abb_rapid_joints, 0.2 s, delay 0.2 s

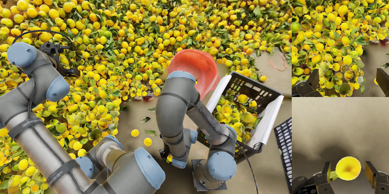R joints -23 -133 -154 4 108 53, 133 -139 27, -37 -7 -93, 19 -98 0, 56. L joints -46 -55 -110 -85 70 39, 378 376 609, 47 -2 -88, 0 -100 2, 87. Camera -159 30 1239, 55 -2 -84, -3 -100 0
T_ROB_R: MoveAbsJ [-23.4,-133.0,-153.6,4.3,107.8,52.9], vmax, fine, tool0;
T_ROB_R: g_MoveTo 56.1;
T_ROB_L: MoveAbsJ [-46.0,-54.7,-110.4,-84.8,70.3,39.5], vmax, fine, tool0;
T_ROB_L: g_MoveTo 87.1;

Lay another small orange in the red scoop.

T_ROB_R: MoveAbsJ [-23.3,-132.4,-153.7,3.7,107.8,52.9], vmax, fine, tool0;
T_ROB_R: g_MoveTo 35.6;
